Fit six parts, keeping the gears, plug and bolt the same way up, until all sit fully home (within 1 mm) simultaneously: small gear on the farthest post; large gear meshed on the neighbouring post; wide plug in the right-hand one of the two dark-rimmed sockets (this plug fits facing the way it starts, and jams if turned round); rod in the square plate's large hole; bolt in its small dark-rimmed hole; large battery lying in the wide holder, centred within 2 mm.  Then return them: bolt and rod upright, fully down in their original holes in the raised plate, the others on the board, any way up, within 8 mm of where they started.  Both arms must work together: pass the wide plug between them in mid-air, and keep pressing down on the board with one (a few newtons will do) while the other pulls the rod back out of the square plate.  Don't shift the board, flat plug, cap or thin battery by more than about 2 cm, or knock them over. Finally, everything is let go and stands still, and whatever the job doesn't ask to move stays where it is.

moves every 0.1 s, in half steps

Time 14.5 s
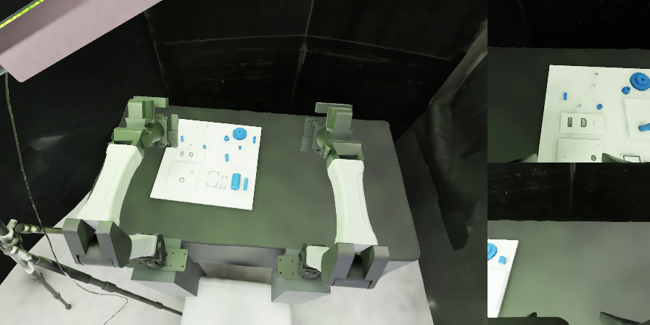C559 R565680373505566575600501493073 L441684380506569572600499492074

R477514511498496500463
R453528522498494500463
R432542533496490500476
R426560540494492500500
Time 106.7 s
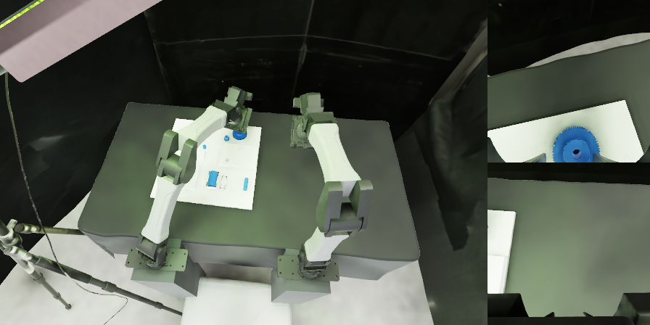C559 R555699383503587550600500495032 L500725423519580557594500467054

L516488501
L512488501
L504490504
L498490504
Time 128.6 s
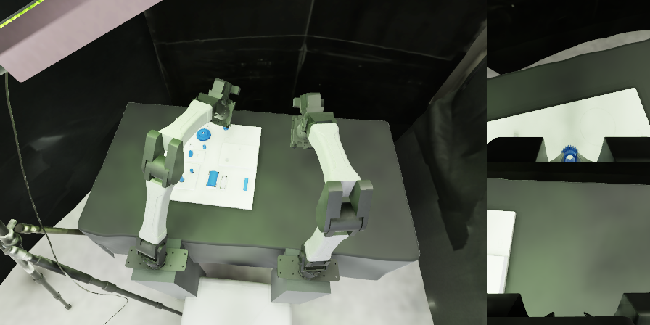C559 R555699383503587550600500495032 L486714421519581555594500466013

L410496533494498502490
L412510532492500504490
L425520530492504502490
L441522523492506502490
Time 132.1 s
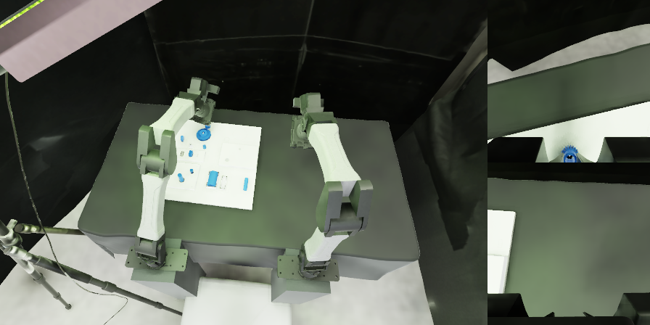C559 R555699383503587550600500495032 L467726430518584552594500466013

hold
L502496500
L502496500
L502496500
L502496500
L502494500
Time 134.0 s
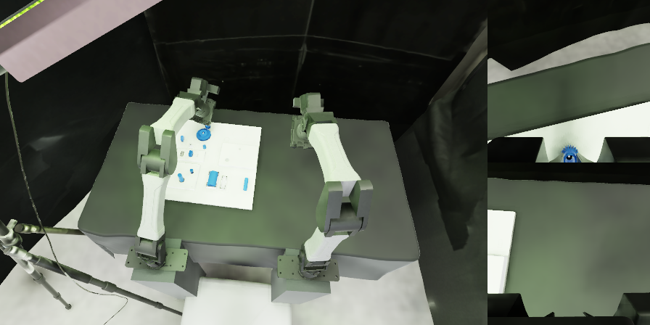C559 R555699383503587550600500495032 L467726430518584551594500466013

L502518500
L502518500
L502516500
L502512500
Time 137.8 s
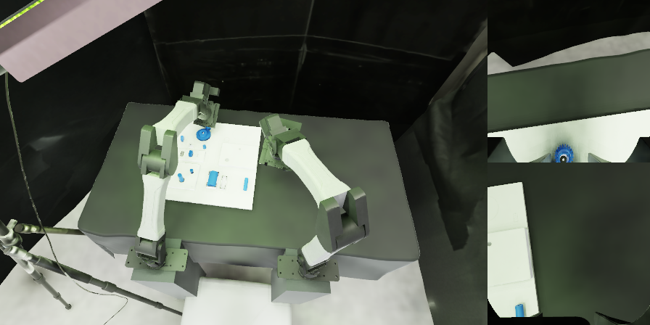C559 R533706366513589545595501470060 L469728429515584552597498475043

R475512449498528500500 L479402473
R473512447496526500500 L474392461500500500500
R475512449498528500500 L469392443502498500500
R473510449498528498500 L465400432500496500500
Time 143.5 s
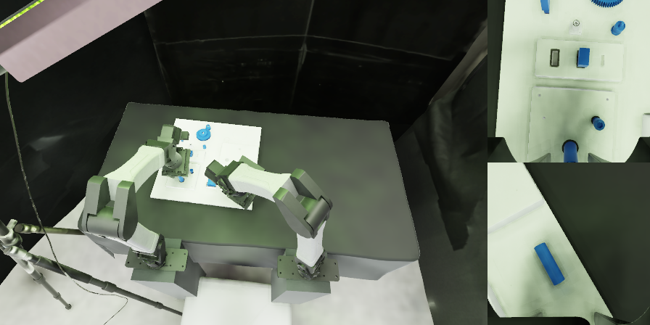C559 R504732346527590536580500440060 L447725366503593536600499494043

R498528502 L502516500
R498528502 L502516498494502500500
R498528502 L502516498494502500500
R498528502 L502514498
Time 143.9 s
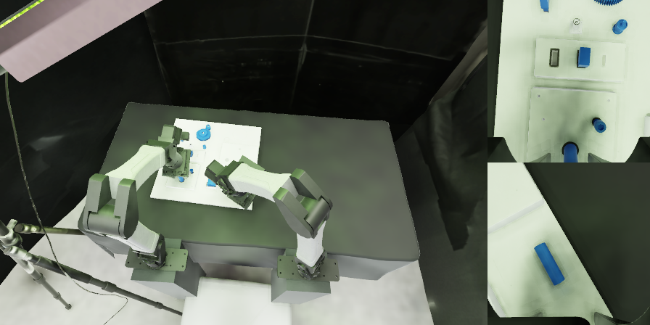C559 R504732346527590536580500440060 L447726366502594535600500494043

R498528502 L502506498
R498528502
R498528502
R498528502
R498528502
R498528502
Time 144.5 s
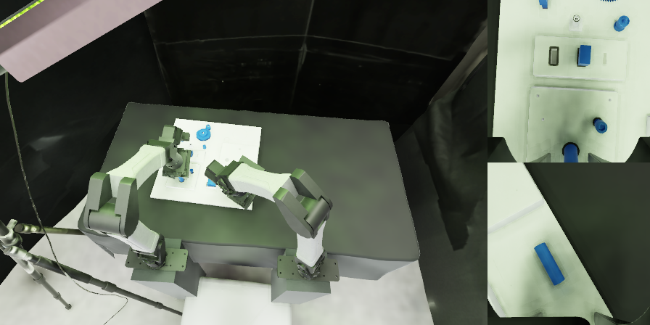C559 R504732346527590536580500440060 L446727366502594534600500494043

R498530500 L502500500500502500460
R500532500 L502500500500502500460
R500532500 L502500500500502500473
R500532500 L502500500500500500488
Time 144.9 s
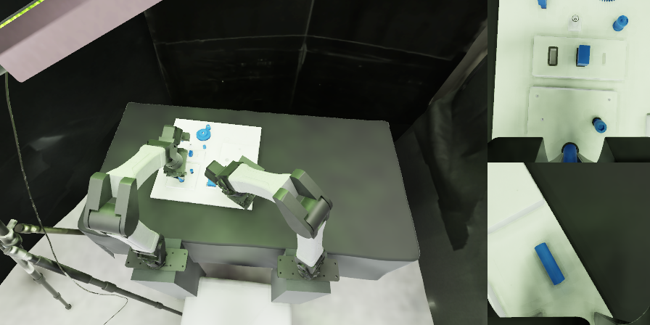C559 R504732346527589536580500440060 L447727366503594534600500493013

R500532500 L502500500500500500488
R500532500 L500500500500500500488
R498532498 L502488500
R498532498 L504474500
R498532498 L504462500
R500532500 L500452500
R500532500 L502428500
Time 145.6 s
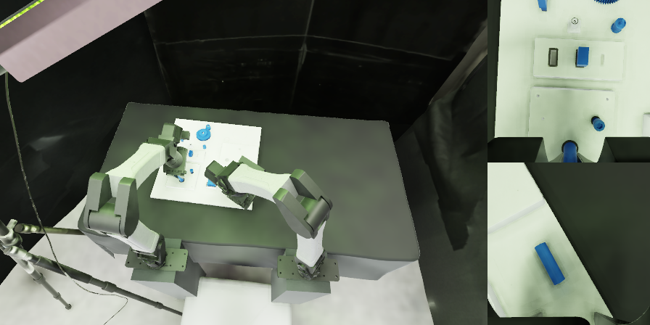C559 R504732346527589536580500441060 L447724366503594533600500493013

R500532498 L504410500
R498532498 L529410511
R498532498 L553422517500498500490
R498532498 L559442513
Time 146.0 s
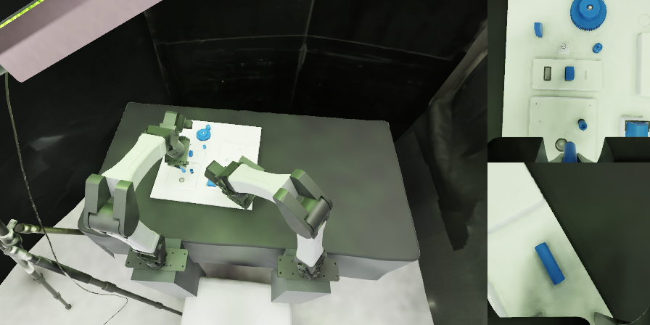C559 R504732346527589536580500441060 L452713370504593536600499490013

R500532498 L563468515490494502490
R500532500 L561486517486492505490
R500532500 L567492523486490507490
R498532498 L573488526488490507490
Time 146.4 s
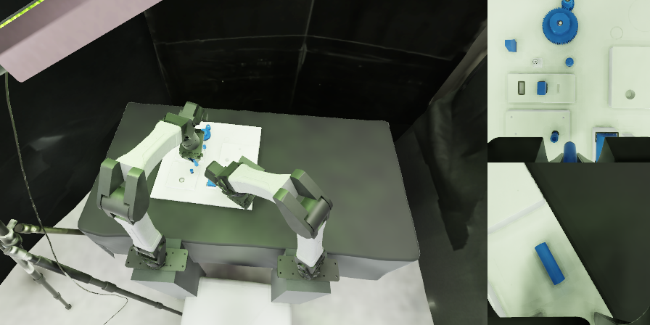C559 R504732346527589536581500441060 L464711376503595532599500489013

R498532498 L574486528490490506490
R498532498 L572486530492490506490
R498532498 L547490516492490504490
R498532498 L545498514492490504490
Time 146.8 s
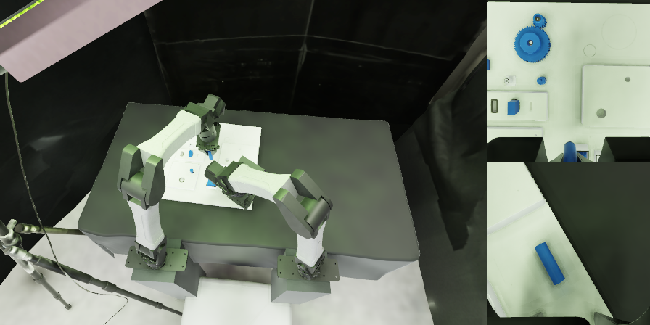C559 R504732346527589536581500441060 L476711382502595530599501490013

R498532498 L549504516490490506490
R500532500 L549506520492492506490
R500532500 L551514517494494504490
R500532498 L540514508492494506490
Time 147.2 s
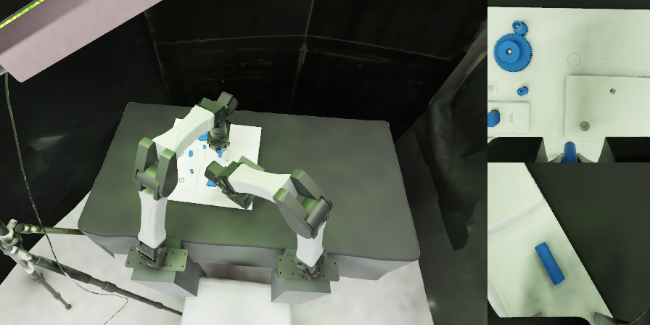C559 R504732346527589536581500441060 L484714386501596528600502490013

R498532498 L535512510494492506490
R498532498 L524506507496494504490
R498532498 L512510497496494504490
R498532498 L506514494496494504490
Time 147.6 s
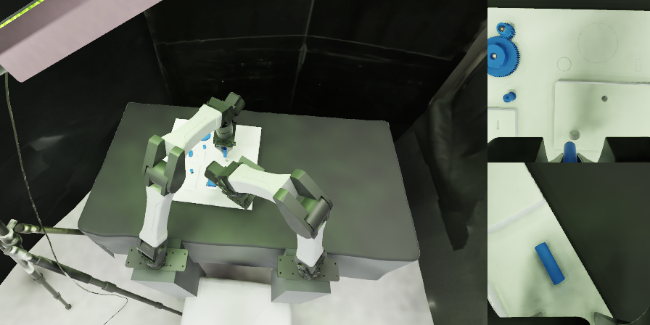C559 R504732346527589537581500441060 L488716388499596526600503491013

R498532498 L504516498498494504490
R498532498 L506520498498496504490
R500532500 L508522500
R500532500 L508524500
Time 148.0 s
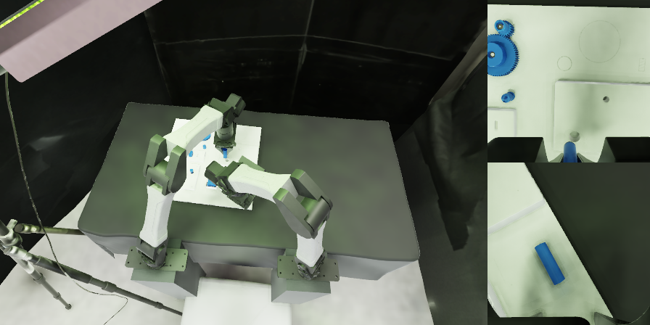C559 R504732346527589537581500441060 L488718388498597526600504492013

R500532498 L510528499
R498532498 L508530500
R498532498 L508524500
R498532498 L506518500
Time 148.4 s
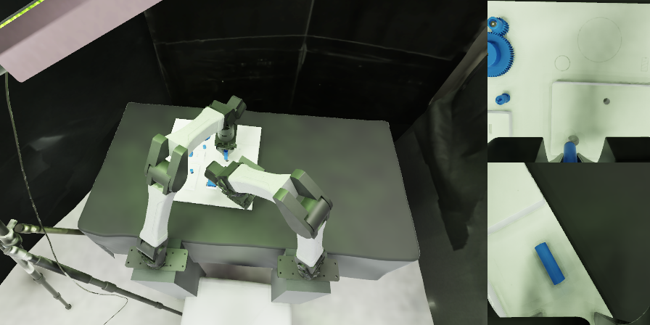C559 R504732346527589537581500441060 L489720388498597525600504491013

R498532498 L506512500
R498532498 L504510500
R498532498 L504510498
R498532498 L504510498
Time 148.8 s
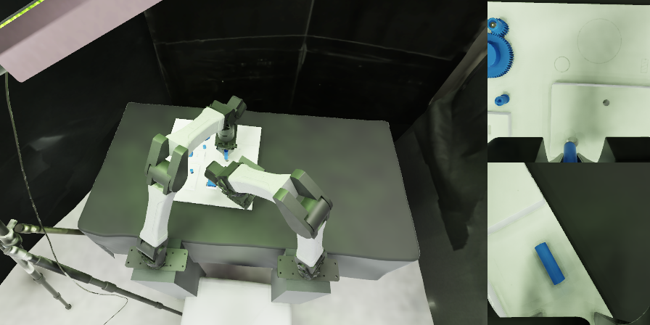C559 R504732346527589537581500441060 L489721388498597526600504492013

R500532500 L504510498
R500532500 L502508498
R500532498 L500504500
R498532498
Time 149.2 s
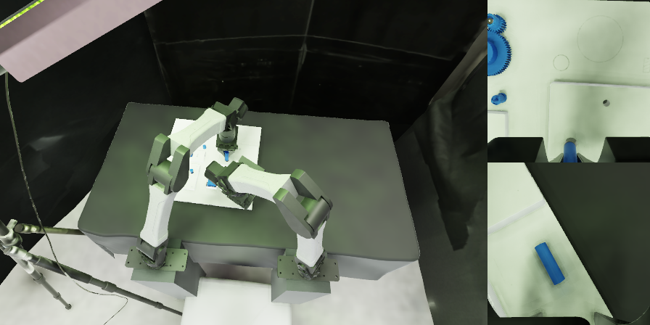C559 R504732346527589537581500441060 L489722388497597525600505493013

R498532498
R498532498
R498532498
R498532498 L500504500498500500490
R498532498 L498510500
R498532498 L498514498496500502490
R498532498 L498516498
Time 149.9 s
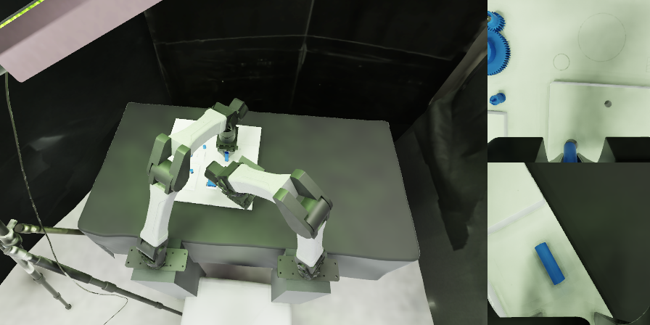C559 R504732346527589537581500441060 L489723388496597524600506493013

R500532500 L498512498
R500532500 L500506500
R498532498 L500506500
R498532498 L498506500
R498532498 L498506500
R498532498 L500506500
R498532498 L498506502500486500490
R498532498 L498506504500472502490
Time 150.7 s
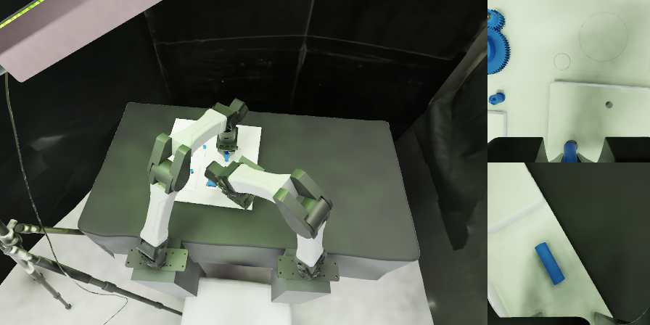C559 R504732346527589537581500441060 L489724388496597524600506496013

R500532498 L498506506502460502490
R498532498 L500506506500454504490
R500532498 L500506506500478504490
R498532498 L502506508498504502490
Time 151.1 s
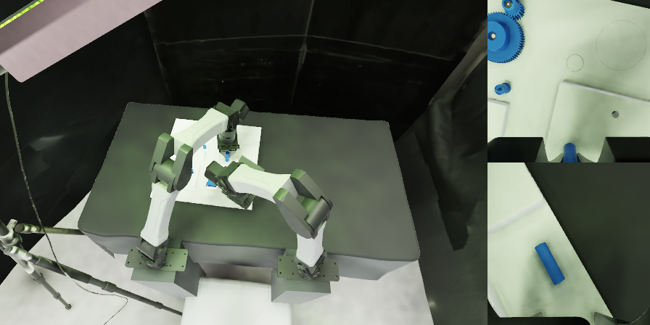C559 R504732346527589537581500441060 L490725388491597523599507511013

R498532498 L500500506500526500490
R498532498 L500492506500540498490
R500532500 L502492506500550496490
R500532500 L502492506500554494490
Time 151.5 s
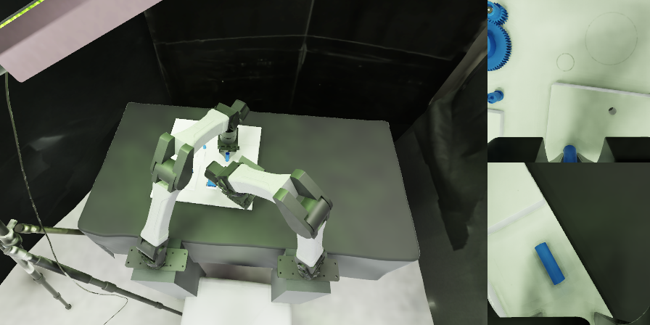C559 R504732346527589537581500441060 L490725388494597523600507497013

R498532498 L504492504500556494490
R498532498 L506492504500558492490
R498532498 L504496500505546490490
R500532498 L502500498509532488490
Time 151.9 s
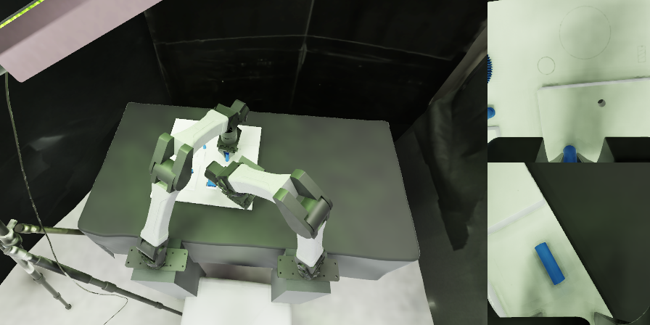C559 R504732346527589537581500441060 L490726388500597524597506477013

R498532498 L500502498513520487490
R498532498 L500506498511514487490
R498532498 L500508498511510487490
R498532498 L500506498511508487490
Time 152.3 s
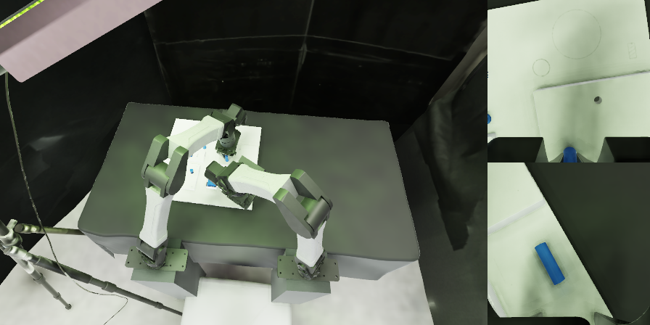C559 R504732346527589537581500441060 L490727388506595531596503472013

R498532498 L500502498507506490490
R500532498 L500502500504506492490
R500532498 L500502500500506494490
R500532498 L500502500500506494490
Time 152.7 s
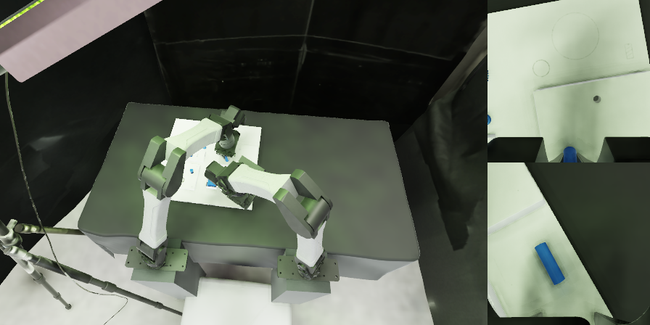C559 R504732346527589537581500441060 L490727388508594533596503471013

R498532498 L500502500500504494490
R498532498 L502502500500504494490
R498532498 L500502500500504494490
R498532498 L500502500500504494490
R498532498 L500502500500504494490
R500532498 L500502500500504494490
R500532500 L500502500500504496490
R498532498 L500502500500504494490
R498532498 L500502500500504494490
R498514498 L502498500500504494523
R498496498 L500496500500504496523
R494476502500500508500 L500496500498504496522
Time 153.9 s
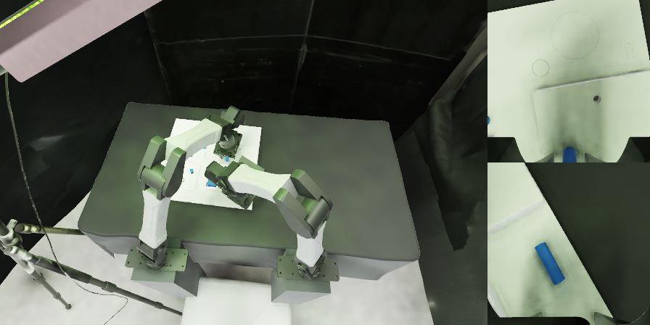C559 R504732346527589537581500441060 L490727388508594533596502471036

R490456506505500514500 L502492500498504496500
R498434504504498510500 L502476502502504492500
R504414504502496508500 L504458504507504490500
R520404509505488512500 L504442506509504488500
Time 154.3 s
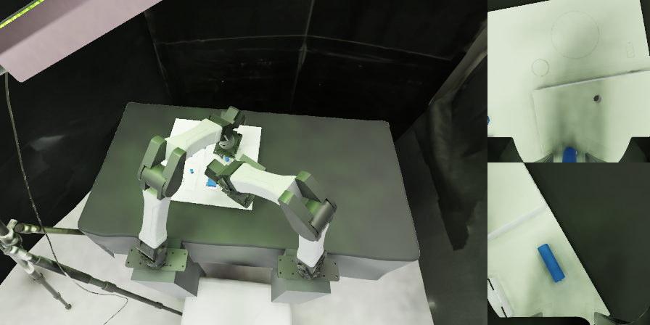C559 R504727346525589538581503441060 L490728388508594533596502471036

R533404516509478518500 L504426508513504487500
R545412522513470523500 L506410508517504485500
R549430518513464527500 L504398508521504483500
R541446518513460529500 L490396504508500494500
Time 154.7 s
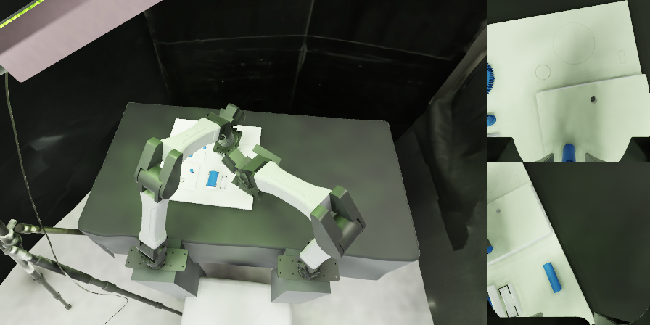C559 R512716350512588546585515449060 L490722389510592537596501471036

R531452520514456531500 L476404497492498504500
R519452523516456531500 L446424501488494507500
R513452521518456531500 L416452502488490505500
R507454518515460529500 L391486491484490505500
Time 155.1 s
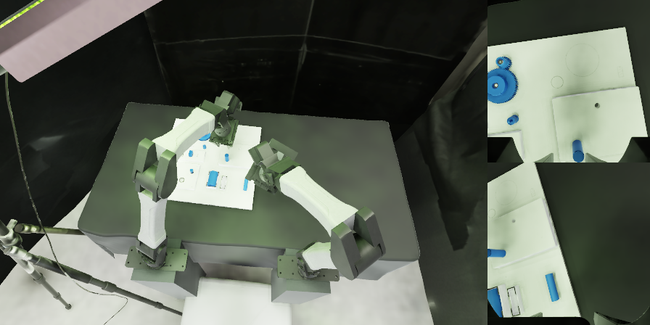C559 R519711354494585552588529462060 L485713393508592538597502476036

R507456514515460527500 L387490488486490503500
R509456514517460527500 L397482487492494500500
R510458509517462525500 L415470488496498496500
R517452511519460527500 L420464494502498492500
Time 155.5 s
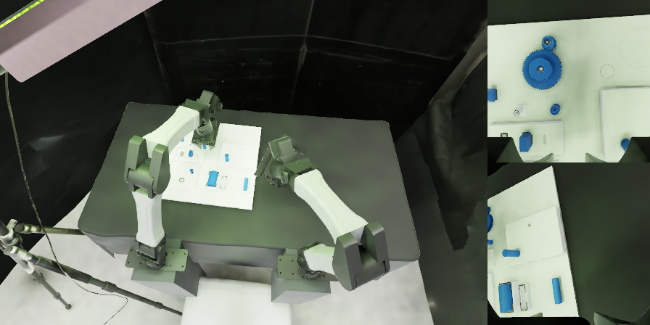C559 R524707357479581554587541474060 L468717393501595532599504484036

R517448513522458531500 L424464500505498490500
R508454508519462525500 L444466499506500492500
R506456504519462525500 L456472506508502492500
R504456502519462523500 L468476510509504490500
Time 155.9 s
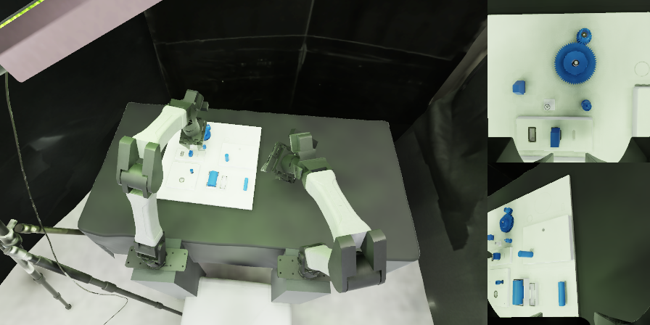C559 R528703360463575555584552486060 L458719393500596530599504488036

R508454502519464523500 L468482508509504490500
R506462502517472517500 L474476507510502492500
R498462502517472515500 L484476509512504491500
R498464504517474515500 L499478510514506491500
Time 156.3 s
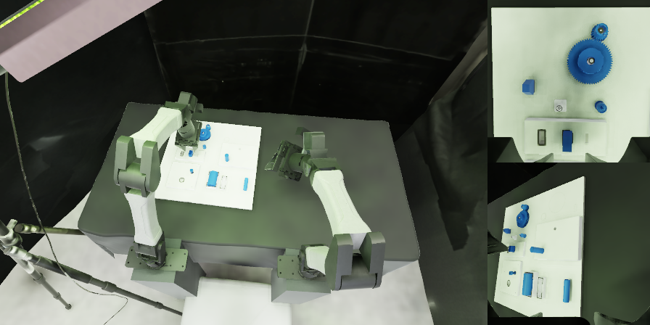C559 R530701360452569554580559496060 L453722393500596529599503489036

R502464508515478513500 L500482508512506491500
R507464512515482513500 L498480508512504491500
R502462510517482511500 L499478510512504491500
R503458512517482511500 L497480510512504491500
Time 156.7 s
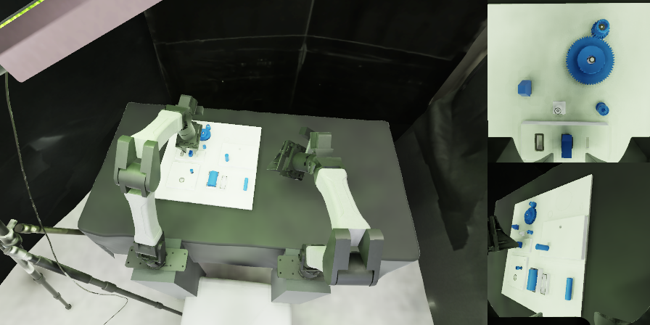C559 R532700360445566552577564501060 L453725393500596530599503489036

R505456514517484511500 L496482508510504492500
R505456516516486509500 L496480508510502492500
R503460512514488507500 L498476508510502492500
R498462508514490505500 L498472508510504492500
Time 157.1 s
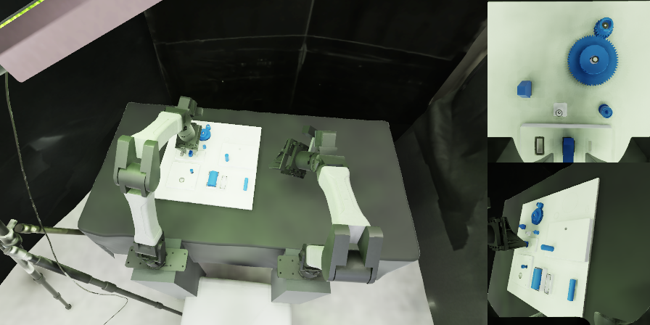C559 R532699361441562552575566505060 L453726394501595530599503489036

R498466508512492503500 L500470508510504494500
R498466508512494503500 L500470506508504494500
R500468508510494501500 L498470504508504494500
R500472506510496501500 L498470504508502494500
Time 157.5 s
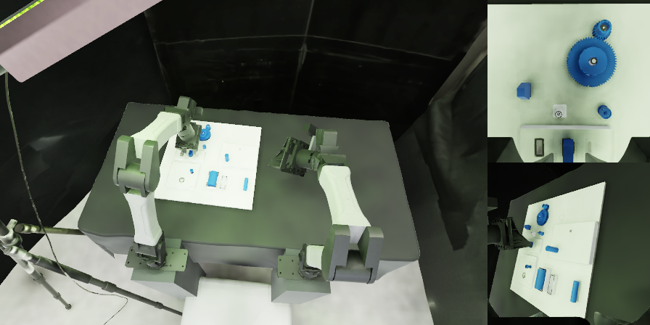C559 R532696362440560552574566509060 L453726394502595531599501488036

R500482502506496502500 L498474504506502496500
R500494496 L502480502
R500498496 L504492502
hold
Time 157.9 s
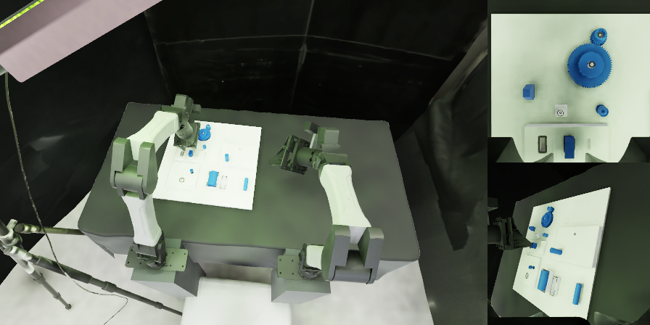C559 R532695362438558553573567512060 L453723394504594534599500488036

hold
hold
hold
hold
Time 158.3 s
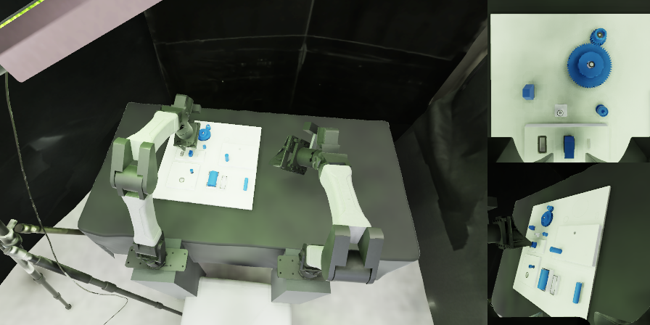C559 R532695362438559552573567512060 L453723394504594534599500487036

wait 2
L502508500
L500518500
L500524498
L500526498
L500532500
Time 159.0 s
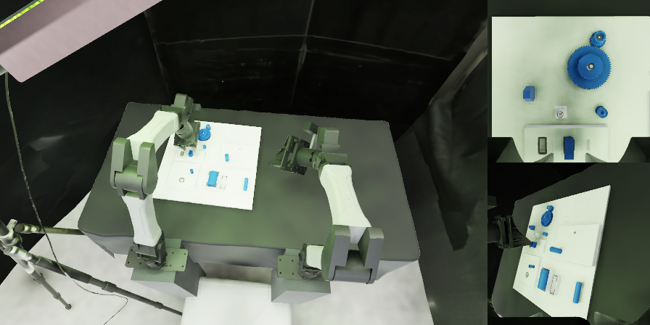C559 R532695362438559552573567511060 L453722395505594535599500487036

L500538498
L500544496
L500546494
L498544492
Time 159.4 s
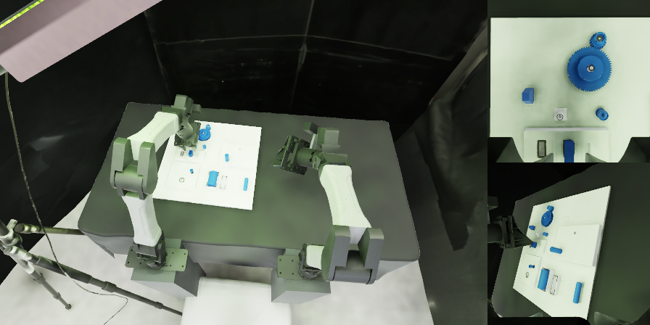C559 R532695362438559552573567512060 L453723396505593536599500487036

L498538494
L498538492
L500538492
L500538492
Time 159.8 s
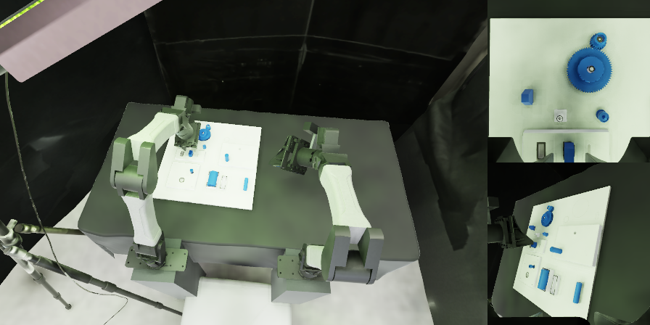C559 R532695362438559552573567512060 L453725396505593536599500487036

L500534492
L498524494
L498510498
hold
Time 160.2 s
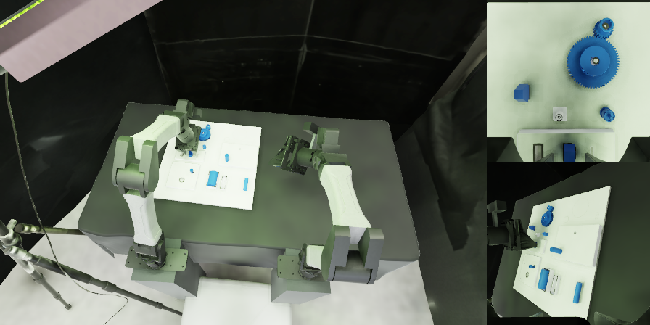C559 R532695362438559552573567512060 L453728394504594533599500487036

L500496504
hold
hold
hold
R496496500502502504500 L500498500502500500464
